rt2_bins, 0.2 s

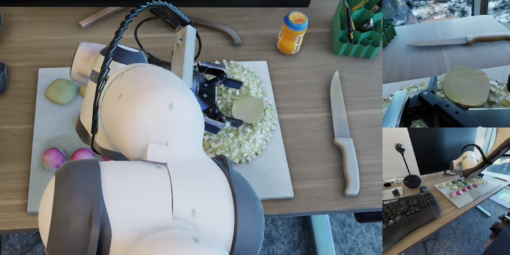R 706 -170 76, -6 -95 -32, -99 9 -7, 89. Camera 152 -2 861, 54 -7 -84, -3 -100 6

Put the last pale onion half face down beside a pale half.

0 128 122 124 128 128 128 0
